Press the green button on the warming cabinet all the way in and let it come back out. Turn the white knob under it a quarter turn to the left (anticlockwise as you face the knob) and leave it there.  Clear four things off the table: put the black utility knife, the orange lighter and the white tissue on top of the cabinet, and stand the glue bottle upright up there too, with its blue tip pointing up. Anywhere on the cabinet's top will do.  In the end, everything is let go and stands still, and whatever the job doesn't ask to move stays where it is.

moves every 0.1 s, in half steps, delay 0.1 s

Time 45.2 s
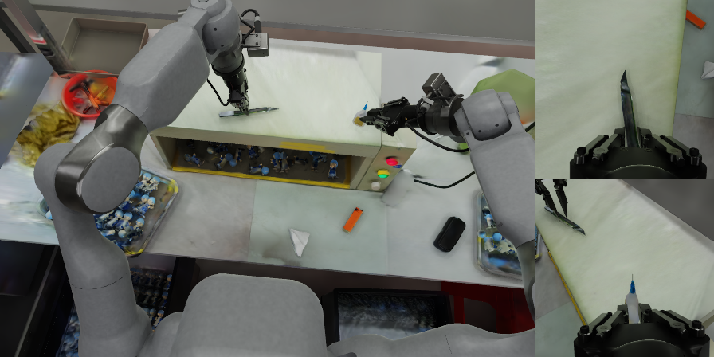C567 R557705374443571542560500580013e605638253 L490711381518598500502500400016e434628302

hold
hold
hold
hold
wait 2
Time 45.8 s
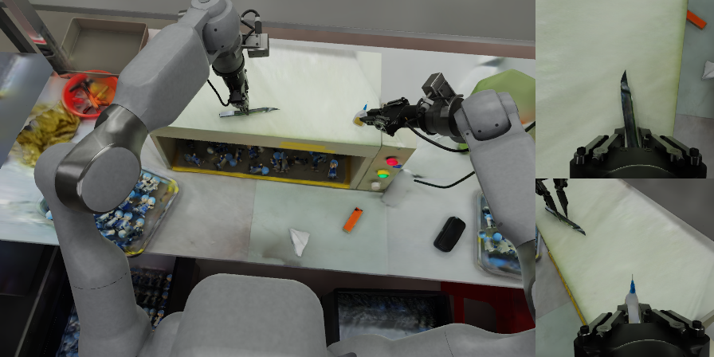C567 R557705374443571542560500580013e605639253 L490711381518598500502500400016e434628302

R500500500500500500540
R502500500500500500540
R507492495500500500532
R513484490500500500513
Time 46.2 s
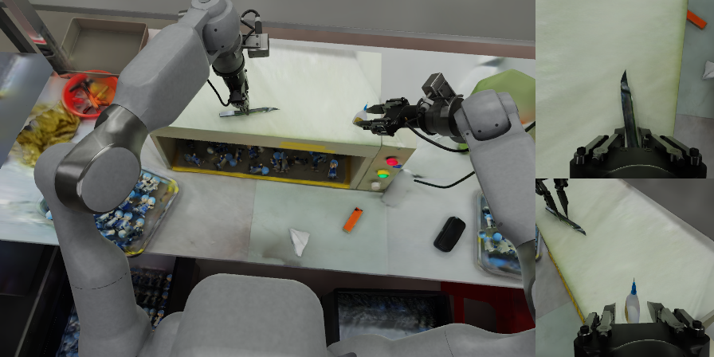C567 R558705374443571542559500580047e605639253 L490711381518598501502500400016e434628302

R517478486
R516480484
R514482482
R511486477502500502500
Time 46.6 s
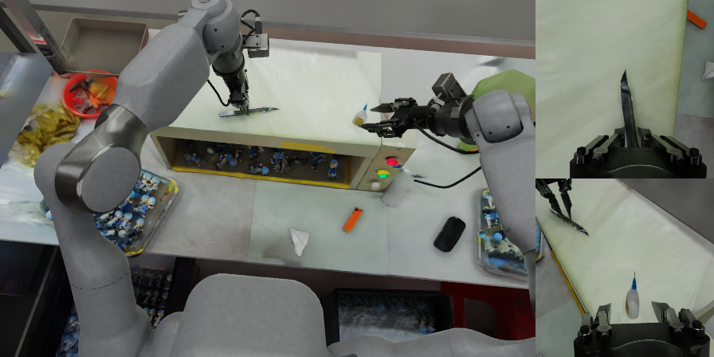C567 R561702371443571542560500580054e606639249 L490711381518598501502500400016e434628302

R511490475504500504500
R511494475505500506500
R509496473505500506500
R507500471505500507500
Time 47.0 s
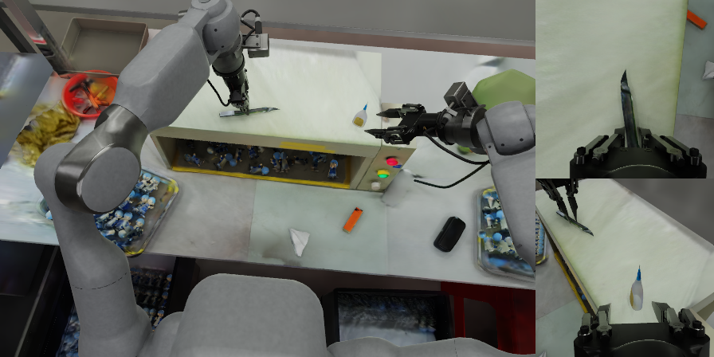C567 R563700366441568544560500580054e610642243 L490711381518598501502500400016e434628302

R505502471507500509500
R507504473507502509500
R505506473507502507500
R501510474507502507500
